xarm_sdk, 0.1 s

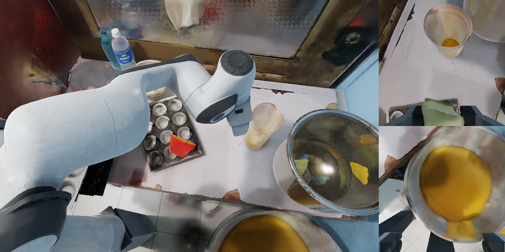R 330 -216 316, 0 -2 -100, 1 -100 2, 78. L 595 233 340, 19 3 -98, -44 -89 -11, 33. Camera 274 45 966, 26 33 -91, 79 -62 0
right.set_servo_cartesian([330.4, -216.0, 316.0, 179.0, 0.0, 0.8])
right.set_gripper_position(850)
left.set_servo_cartesian([595.5, 233.4, 340.4, -173.6, -9.2, -27.3])
left.set_gripper_position(359)

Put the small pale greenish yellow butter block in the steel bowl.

left.set_servo_cartesian([631.7, 186.1, 350.6, -174.5, -11.7, -27.1])
left.set_gripper_position(326)
